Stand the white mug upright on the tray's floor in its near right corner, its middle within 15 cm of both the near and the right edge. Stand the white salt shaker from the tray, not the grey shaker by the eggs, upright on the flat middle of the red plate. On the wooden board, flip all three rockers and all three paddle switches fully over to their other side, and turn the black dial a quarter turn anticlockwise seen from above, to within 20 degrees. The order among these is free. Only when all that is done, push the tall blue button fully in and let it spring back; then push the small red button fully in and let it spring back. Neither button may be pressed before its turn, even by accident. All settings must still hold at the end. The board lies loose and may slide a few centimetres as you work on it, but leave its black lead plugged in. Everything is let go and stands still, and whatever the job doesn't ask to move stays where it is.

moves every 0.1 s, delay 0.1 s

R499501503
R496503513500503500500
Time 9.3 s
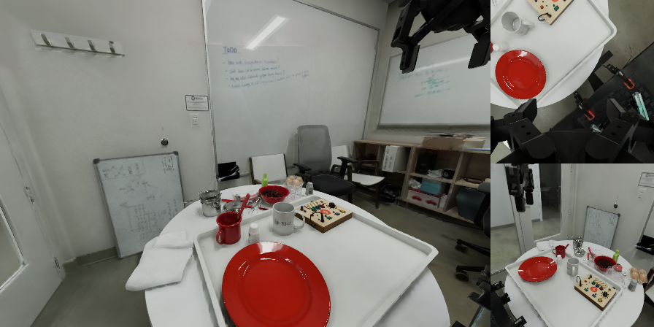C515 R584481325499600500597501474085

R492507528500506500500
R486513543500510500500
R480520555499513500500
R473529564499515500500
R468539571499517500500
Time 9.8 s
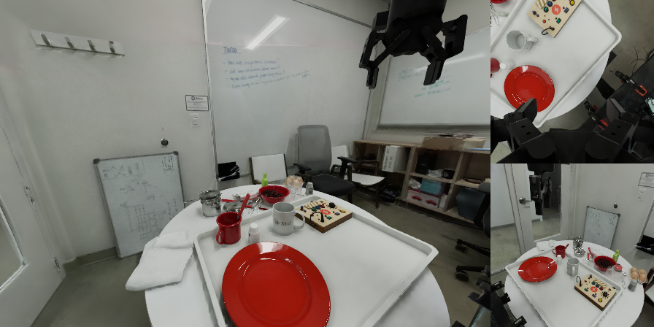C515 R577487344499600500591501459085

R461551574500519499500
R456562574500520499500
R451573570499521499500
R448583564499520500500
R447591556499521500500
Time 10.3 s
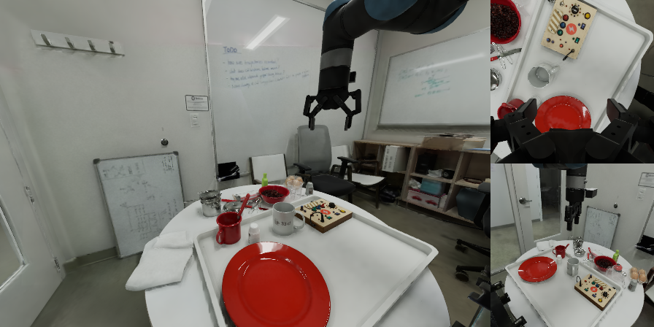C515 R558515377500600500575500434085

R447596546500519500500
R450596535500519500500
R454593525500517500500
R461585516499515500500
R469572509499512499500
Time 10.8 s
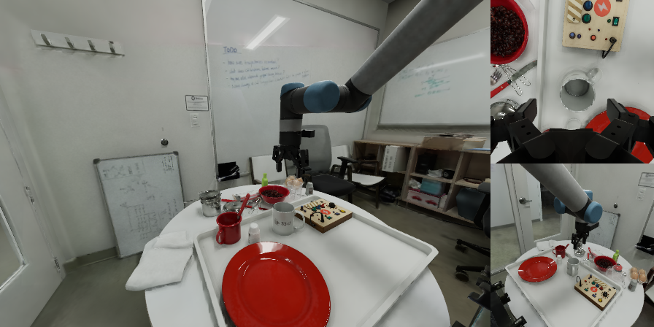C515 R536556393499600501553501415085

R477555503499509499500
R486535501500506499500
R494517499
R499506499
R500502499
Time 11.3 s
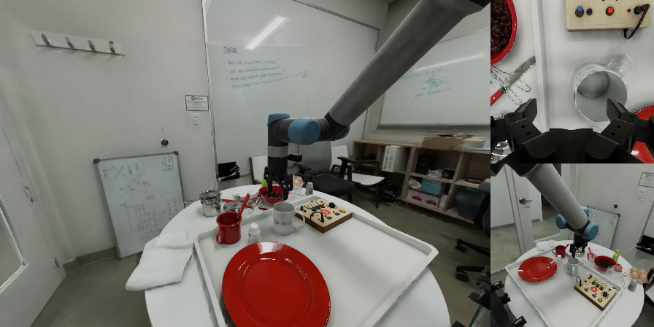C515 R530571394500600501546500411085

R500502498
R500502498
R500502498
R501502499
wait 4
R501506498499500500460
R502511496499500500460
R501514496500500500460
R501513498500500500473
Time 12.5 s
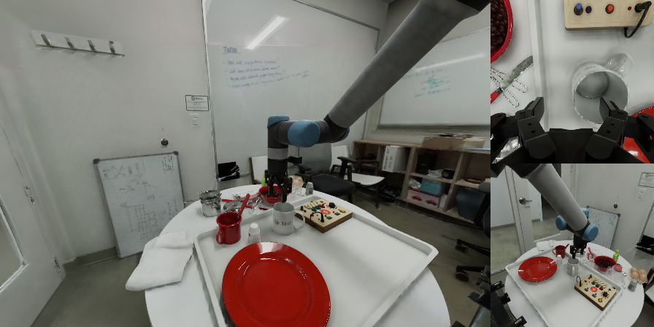C515 R530574393500600500546500411052

R500512499500500500490
R501512499
R500511500
R500512500
R500511500
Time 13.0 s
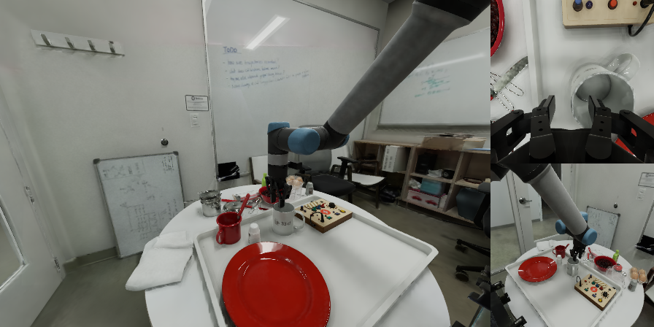C515 R530579393500600500546500411042

R500510500
R500506500
R500504500
hold
hold
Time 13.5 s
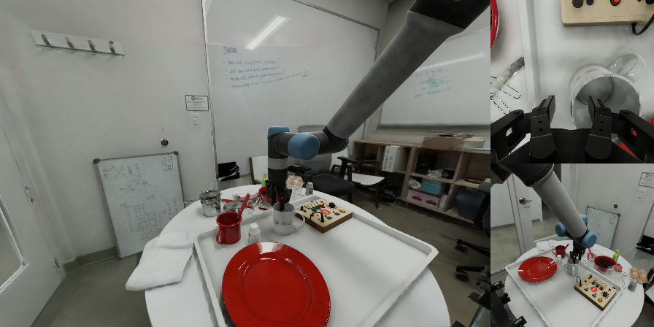C515 R530582393500600500546500411042

R500501500500500501460
R500501500500500501460
R500501500500500500460
R500500499500500500474
R500500499500500500490
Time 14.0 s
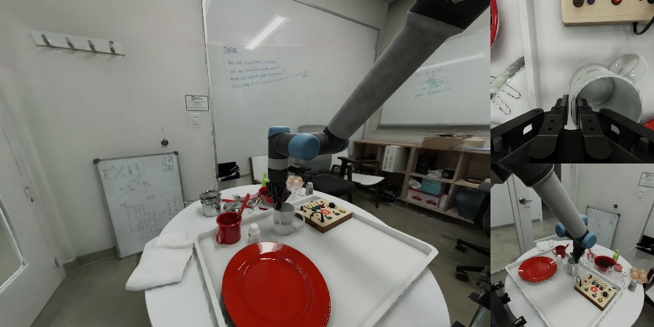C515 R530582393500600500546500411006

R500500500500500500494
R500500500500500500494
R500500500500500500494
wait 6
R500480500
R500460500
R505448494
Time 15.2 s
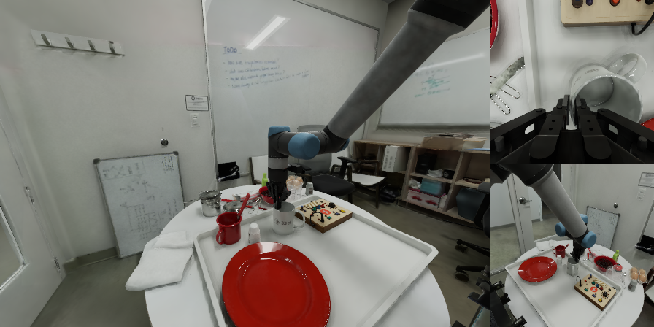C515 R530577393500600500546500411006

R511452489
R519455481
R522454478
R525454474
R525454475
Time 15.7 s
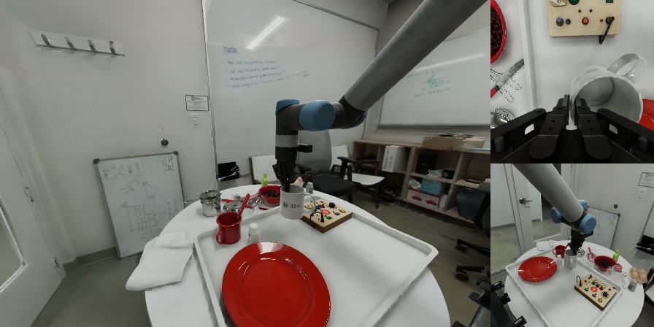C515 R538557384500600500546500411006

R525455474
R525454474
R516470483
R508485493
R500498501
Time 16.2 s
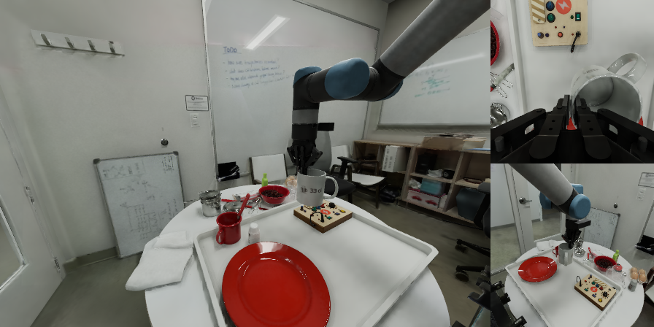C515 R546543375500600500546500411006

R500498501
R500498500
R500498500
R500498500
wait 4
R509506503
R531523507
R562545510500499500494
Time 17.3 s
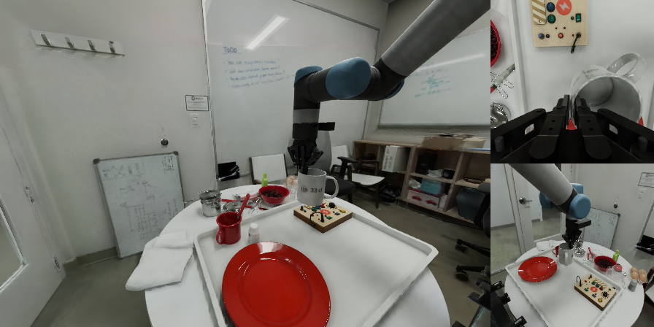C515 R549544377500600501546501411006

R589563506
R604570497
R605568484499499500494
R595559474
R574545471
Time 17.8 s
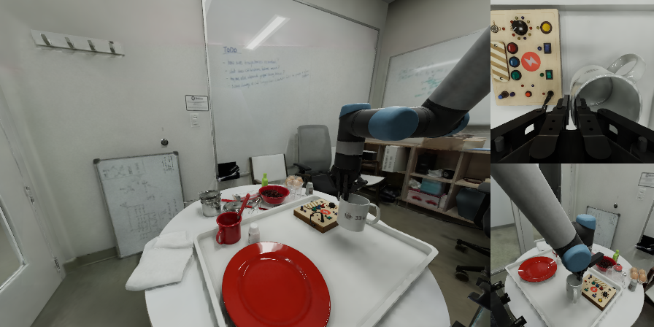C515 R592572374500600501547501412006

R547528478
R520514488
R505505496
R500503498
R500502498
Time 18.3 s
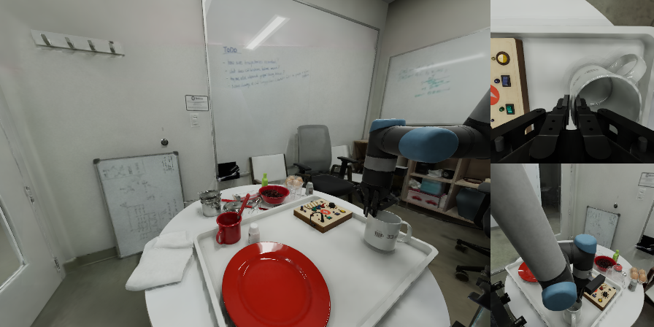C515 R604578369500600500548500412006

R500502498
R500502498
R500502499
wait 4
R500501500
R500502500
R500503500
R500503500
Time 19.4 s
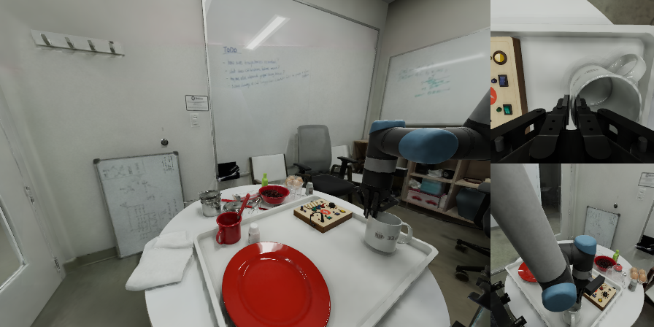C515 R604579368500600500548500412006

R500503500
R500503500
R500503500
R500503500
R500502500
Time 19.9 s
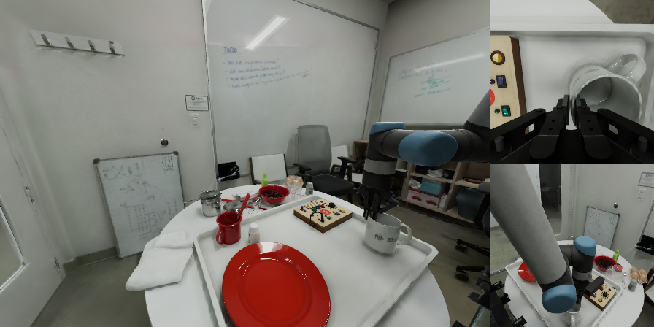C515 R604581368500600500548500412006

R500502500
R500502500
R500503500
R500502500
R500502500
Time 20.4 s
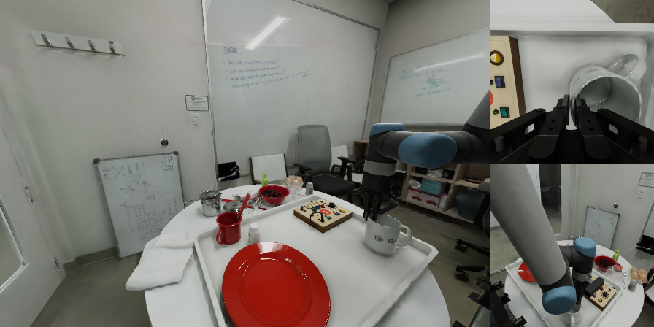C515 R604582368500600500548500412006

R500502500
R500502500
R500502501
R500500500
hold
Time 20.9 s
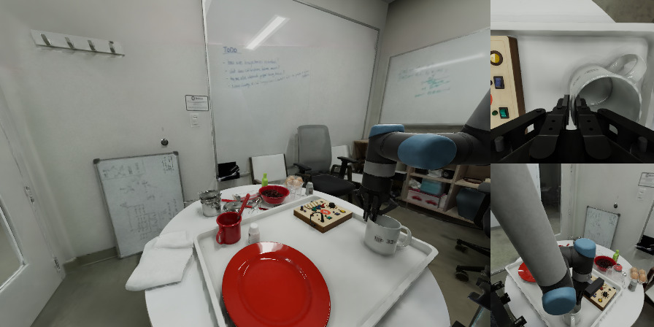C515 R604582368500600500548500412006

R500499500
hold
R500499500500500500536
R500499501500500500536
R500499501500500500536
R500499501500500500523
R500479501501500500510
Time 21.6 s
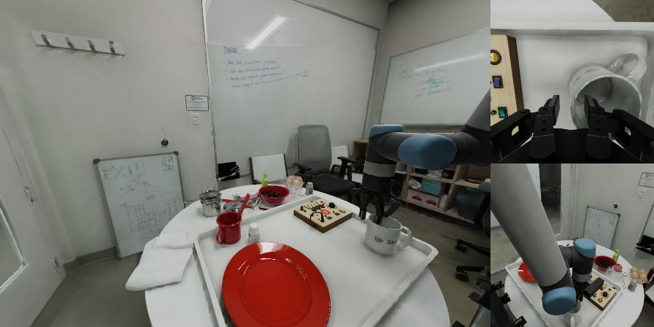C515 R604582368500600499548500412042

R500459501
R498460501501500500540
R496478500500500500540
R496495501500500500540
R498497502500500500529
